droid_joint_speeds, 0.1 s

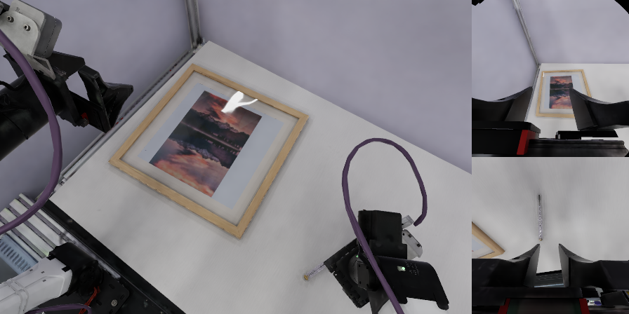R joints 26 100 77 -54 10 47, 314 -150 92, 27 -5 -96, -35 -93 -5, 44. L joints 3 50 76 -35 -3 5, 282 339 410, 98 12 -16, 11 -99 -10, 88. Camera 137 -6 756, 37 26 -89, 57 -82 0

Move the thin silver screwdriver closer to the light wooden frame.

[0.01, 0.12, 0.01, 0.02, -0.07, 0.02, 0.50, 0.00, 0.00, 0.00, 0.00, 0.00, 0.00, 0.00]
